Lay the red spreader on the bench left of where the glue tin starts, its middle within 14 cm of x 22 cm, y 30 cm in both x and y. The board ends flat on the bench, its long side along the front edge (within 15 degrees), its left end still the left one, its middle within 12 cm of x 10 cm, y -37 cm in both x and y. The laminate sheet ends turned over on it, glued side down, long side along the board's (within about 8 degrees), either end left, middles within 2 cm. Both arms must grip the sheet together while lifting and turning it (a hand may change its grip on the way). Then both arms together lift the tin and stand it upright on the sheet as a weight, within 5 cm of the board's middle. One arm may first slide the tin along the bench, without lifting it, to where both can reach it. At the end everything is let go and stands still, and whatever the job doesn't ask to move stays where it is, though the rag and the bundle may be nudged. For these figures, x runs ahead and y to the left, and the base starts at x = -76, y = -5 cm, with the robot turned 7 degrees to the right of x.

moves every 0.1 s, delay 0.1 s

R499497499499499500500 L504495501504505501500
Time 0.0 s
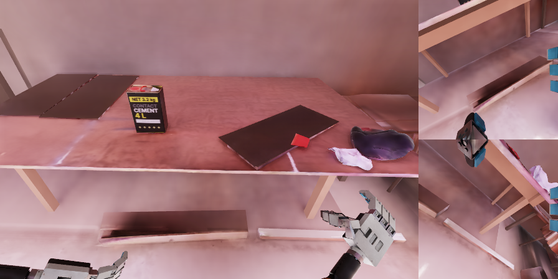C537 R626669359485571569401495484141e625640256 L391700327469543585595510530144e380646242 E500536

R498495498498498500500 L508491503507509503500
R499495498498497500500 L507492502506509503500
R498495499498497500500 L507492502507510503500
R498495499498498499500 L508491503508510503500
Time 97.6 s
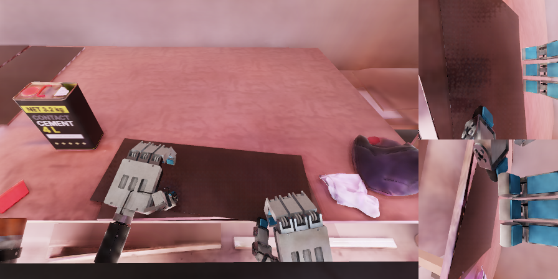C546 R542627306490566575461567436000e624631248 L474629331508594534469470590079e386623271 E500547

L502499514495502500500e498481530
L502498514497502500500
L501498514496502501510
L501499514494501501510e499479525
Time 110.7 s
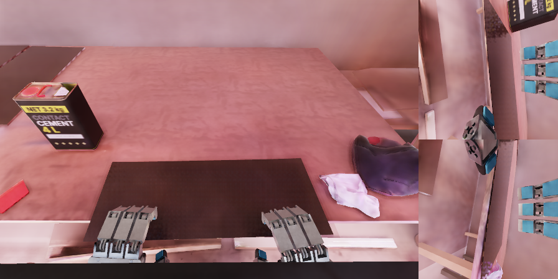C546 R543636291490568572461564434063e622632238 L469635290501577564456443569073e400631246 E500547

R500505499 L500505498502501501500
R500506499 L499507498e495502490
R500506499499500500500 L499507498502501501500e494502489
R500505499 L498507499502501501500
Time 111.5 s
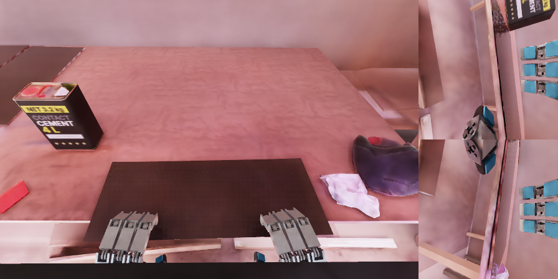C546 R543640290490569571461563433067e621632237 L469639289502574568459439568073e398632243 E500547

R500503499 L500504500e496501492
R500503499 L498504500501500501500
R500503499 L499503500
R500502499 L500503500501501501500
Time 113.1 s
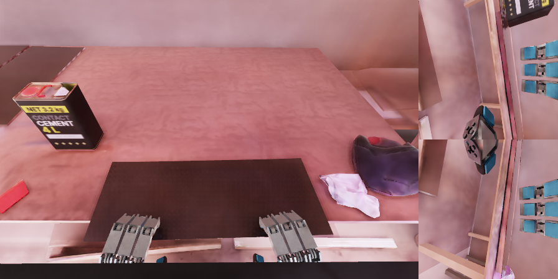C546 R543644290490570571461562432068e619632236 L469644289503570571463435566073e396632240 E500547

Le497500495
hold
hold
hold
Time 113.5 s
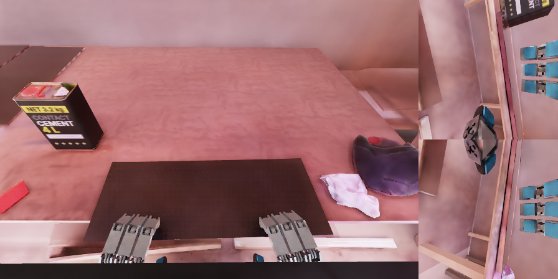C546 R543644290490570571461563432068e619632236 L469644289503570571463435566074e396632239 E500547

hold
hold
hold
hold
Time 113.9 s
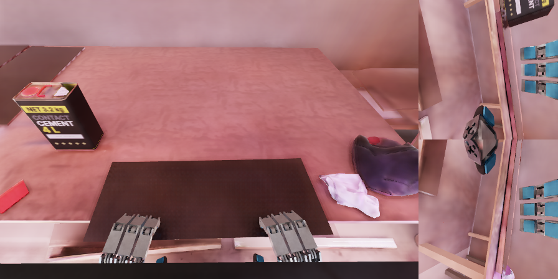C546 R543644290490570571461563432068e619632236 L469644289503570571463435566074e396632239 E500547

R500500506 L500500506
R500500512 L499499512501501500500
R500500513501500500500 L499499513502500500500
R500499512 L500500512
R500499511 L500499511501500500500
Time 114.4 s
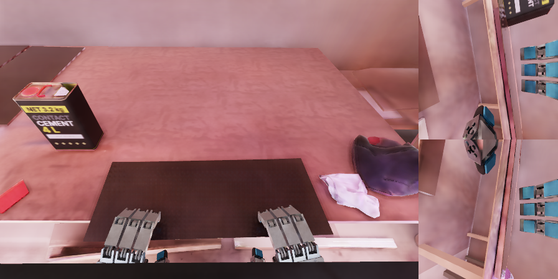C546 R543644295490570571461563433068e619632239 L468644293504569572463434565074e396632242 E500547

R500500510501500500500 L500499509
R500500509 L500500508501500500494
R500499508 L499500508501500500494
R500499508 L499499508
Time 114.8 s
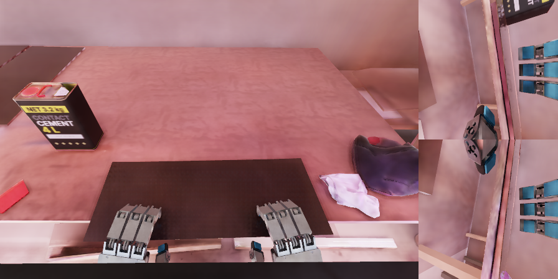C546 R543644299490569572461564433068e619632241 L468643297504568573463433565066e396632244 E500547

R500500506 L500499506e498500497
R500500505501500500495 L500500505e498500496
R500500506501500500495 L499501506
R500499506 L500499506501500500500
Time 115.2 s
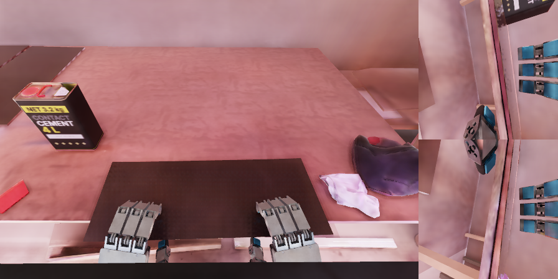C546 R543644301489568572461564434065e619632242 L468643300504568573463433565066e395632244 E500547

R500499505 L500499505
R500500504 L500500504
R500500503 L500500503
R500496504501500500486 L500496503500500500483
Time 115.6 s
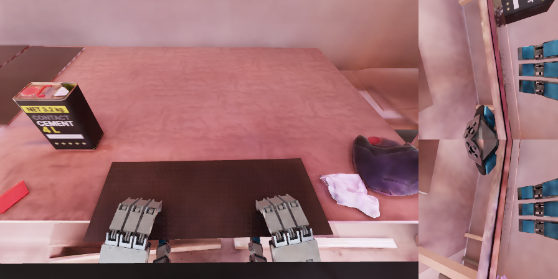C546 R542643303489568572461564434063e619632244 L468643302504568574463432564066e395632246 E500547

R500492505501500500486 L500492504500500500483
R500494503500500500488 L500494503501500500487
R501497501500500500486 L500497501501500500485
R501498500501500500485 L500498500501500500486
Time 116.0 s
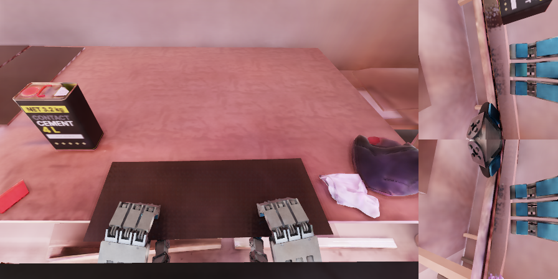C546 R542641304489568573461565434033e620632245 L468641303504567574463432563031e394631247 E500547

R500498500501500500486 L500498500501500500486e498501495
R500498500501500500486 L500498500501500500487e497501495
R500498500501500500484 L499498500500500500485
hold
